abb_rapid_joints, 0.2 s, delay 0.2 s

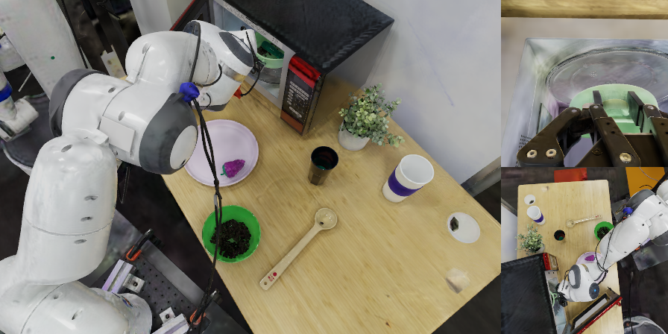R joints 12 44 3 -88 -72 164 83, 798 224 143, 67 -6 -74, 10 99 1, 34. Camera 172 -264 940, 35 29 -89, 64 -77 0
MoveAbsJ [12.1,43.6,3.0,-88.2,-71.5,164.1,82.9], vmax, fine, tool0;
g_MoveTo 34.2;

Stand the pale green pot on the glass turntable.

MoveAbsJ [12.0,51.5,4.7,-78.3,-67.2,159.7,79.2], vmax, fine, tool0;
g_MoveTo 0.3;
